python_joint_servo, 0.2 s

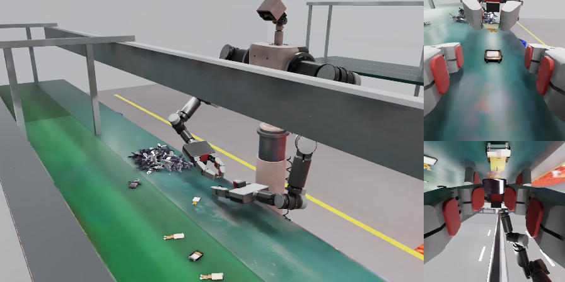R joints -66 91 -119 31 99 -68 -124, 316 0 73, -5 96 -29, -100 -5 1, 30. L joints -108 -90 129 3 52 -76 -17, 307 50 32, 6 -96 -28, -100 -6 -2, 106. Torso joints 116. Base. Camera 1097 1450 855, -43 -83 -34, -89 46 0
right.servo_j([-1.155, 1.580, -2.070, 0.548, 1.720, -1.179, -2.164])
right.gripper.move(0.030)
left.servo_j([-1.880, -1.567, 2.250, 0.057, 0.913, -1.323, -0.291])
left.gripper.move(0.106)
torso.move(0.116)
base.move(0.000, 0.000, 0.000)

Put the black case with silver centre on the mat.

right.servo_j([-1.122, 1.594, -2.018, 0.477, 1.682, -1.217, -2.182])
right.gripper.move(0.029)
left.servo_j([-1.890, -1.575, 2.232, 0.077, 0.931, -1.328, -0.284])
